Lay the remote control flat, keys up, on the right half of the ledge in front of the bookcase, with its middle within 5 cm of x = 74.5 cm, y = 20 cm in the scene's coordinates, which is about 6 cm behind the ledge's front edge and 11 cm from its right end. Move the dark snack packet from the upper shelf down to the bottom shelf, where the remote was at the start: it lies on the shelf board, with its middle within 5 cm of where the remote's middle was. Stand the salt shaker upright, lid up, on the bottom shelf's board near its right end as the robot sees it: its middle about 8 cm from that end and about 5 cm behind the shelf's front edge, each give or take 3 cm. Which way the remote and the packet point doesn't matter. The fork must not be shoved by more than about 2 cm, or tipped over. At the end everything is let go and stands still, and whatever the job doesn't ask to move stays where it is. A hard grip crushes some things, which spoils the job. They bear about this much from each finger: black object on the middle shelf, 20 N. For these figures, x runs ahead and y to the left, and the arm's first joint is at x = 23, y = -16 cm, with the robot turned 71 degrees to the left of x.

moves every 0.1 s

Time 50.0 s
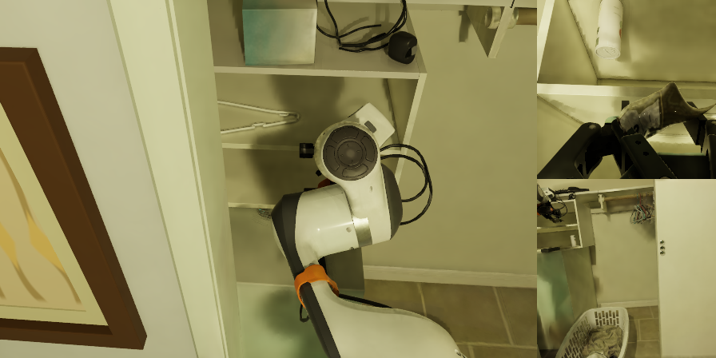C543 R528657435505563577400501506053e541646271

R477536484
R477540494502499501500
R477541501
R478540506502498501500
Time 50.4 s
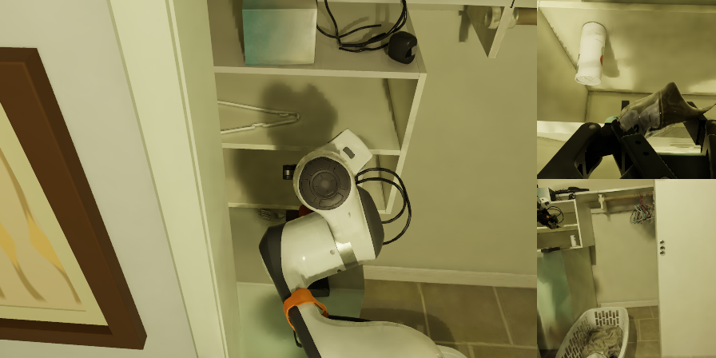C543 R520668433505563577400502505053e540646269

R477539512502498502500
R475538517502497502500
R474537521503497502500
R473535525503497502500
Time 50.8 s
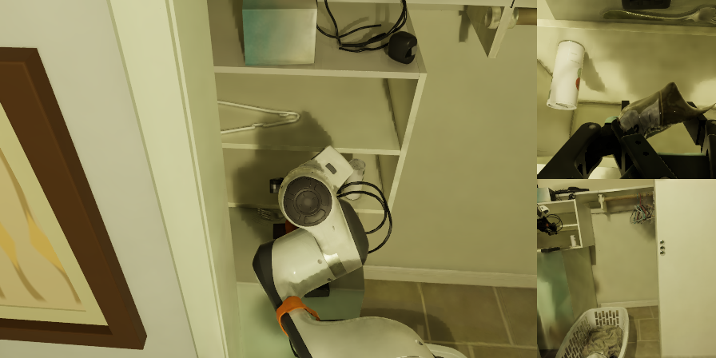C543 R514679436503563577400502503053e539646273

R473534528502496502500
R476528527502496502500
R476523532502496502500
R475519537503496502500
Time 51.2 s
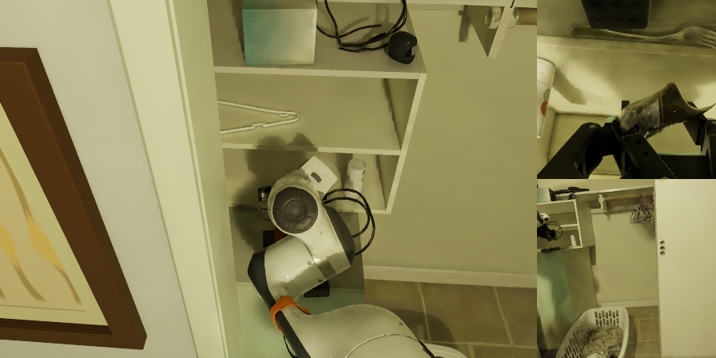C543 R507690442500563577400502498053e538649281

R476514536503496502500
R475515540502495502500
R474515543502495502500
R476512541502495502500
